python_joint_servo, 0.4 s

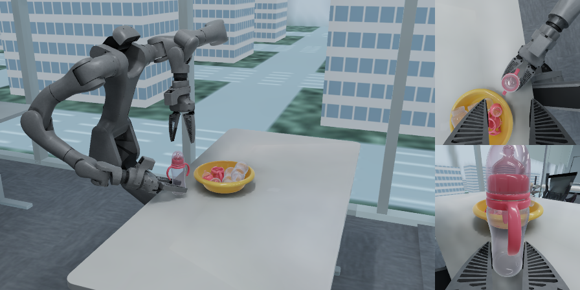R joints -130 -15 9 -121 3 13 38, 276 -101 34, 68 65 -34, 69 -72 1, 65. L joints -37 17 89 -121 -132 78 30, 274 -68 232, 7 -14 -99, -99 14 -9, 85. Camera 1001 -1674 848, -32 88 -34, 94 34 0
right.servo_j([-2.274, -0.266, 0.157, -2.118, 0.056, 0.225, 0.670])
right.gripper.move(0.065)
left.servo_j([-0.643, 0.303, 1.558, -2.119, -2.297, 1.367, 0.522])
left.gripper.move(0.085)

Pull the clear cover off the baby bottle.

right.servo_j([-2.266, -0.261, 0.144, -2.081, 0.044, 0.254, 0.663])
right.gripper.move(0.047)
left.servo_j([-0.747, 0.129, 1.600, -2.004, -1.929, 1.386, 0.036])
left.gripper.move(0.083)
